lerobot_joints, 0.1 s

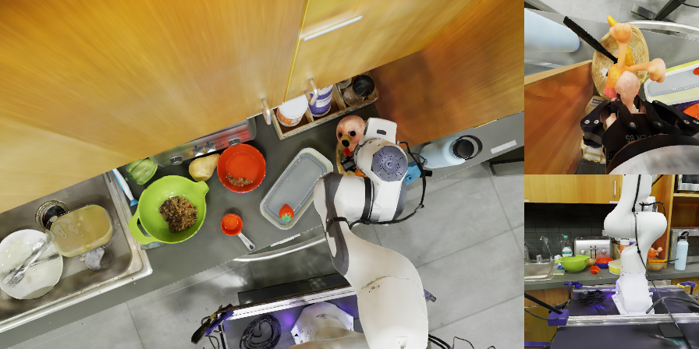R joints -7 -4 -15 -145 -3 151 -40, 464 -188 157, 17 -7 -98, -32 94 -12, 32. Camera 406 91 1446, 4 -1 -100, -22 -98 0
{"j1.pos": -7.4, "j2.pos": -4.4, "j3.pos": -14.8, "j4.pos": -144.7, "j5.pos": -2.9, "j6.pos": 150.8, "j7.pos": -39.7, "grip.pos": 37}

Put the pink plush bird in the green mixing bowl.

{"j1.pos": -6.8, "j2.pos": -11.8, "j3.pos": -11.8, "j4.pos": -150.5, "j5.pos": -6.3, "j6.pos": 148.7, "j7.pos": -32.4, "grip.pos": 0}
